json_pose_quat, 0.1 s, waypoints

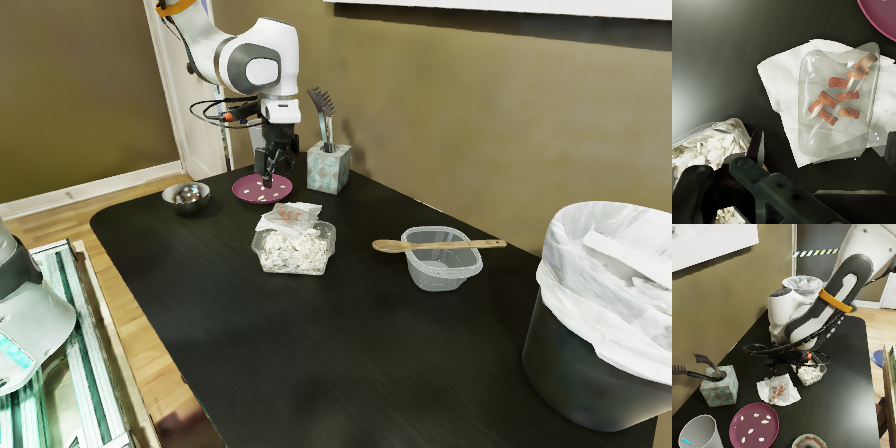R 527 154 136, -2 1 -100, 92 39 -2, 88. Camera 137 -496 519, 56 61 -56, 76 -65 5
{"arm": {"position": [0.527, 0.154, 0.136], "rotation": [0.012, -0.552, -0.834, 0.004], "gripper": 0.088}}

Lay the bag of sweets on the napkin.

{"arm": {"position": [0.531, 0.154, 0.135], "rotation": [0.002, -0.554, -0.832, 0.001]}}
